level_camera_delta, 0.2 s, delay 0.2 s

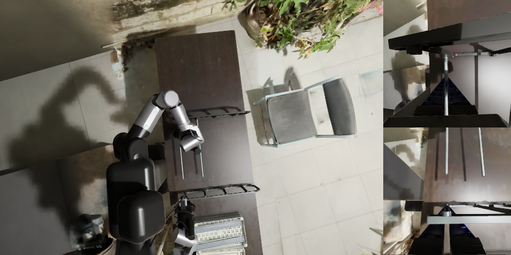R -49 1313 -355, -6 84 54, 99 0 11, 11. L -93 1339 70, -32 89 31, 95 31 9, 8. Camera 1428, -1 100 6, 100 1 0

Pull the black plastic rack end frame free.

R501500499500500500521 L500500500500500500492
